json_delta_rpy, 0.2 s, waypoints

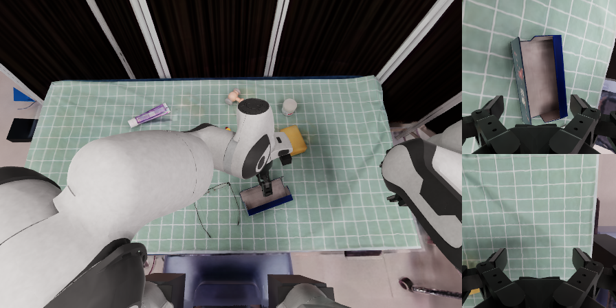R 343 -440 225, 0 0 -100, -100 -1 0, 85. L 370 -113 100, -27 -16 -95, -92 -24 30, 85. Camera 158 -14 880, 37 0 -93, 1 -100 0

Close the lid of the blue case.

{"left": {"position": {"x": -2.1, "y": -8.0, "z": -5.1}, "rotation": {"roll": 3.1, "pitch": -0.4, "yaw": 2.5}}}
